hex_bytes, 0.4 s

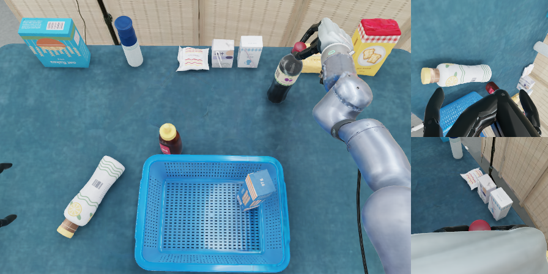R 239 603 473, -62 70 35, 48 0 87, 28, tips -11 95 114, -27 120 140, -29 79 90, -40 82 72, -55 80 61. L -406 649 127, 46 76 46, 3 -52 85, 102, tips 21 69 139, 32 158 137, 32 78 86, 43 81 68, 57 78 58. Camera 832, 2 93 37, 100 -2 0

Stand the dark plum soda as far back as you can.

7EF8018157FF80D807FFF800800800800800800800800800800800800800800800800800800800800800000800800800800800800800800800800800800800800800
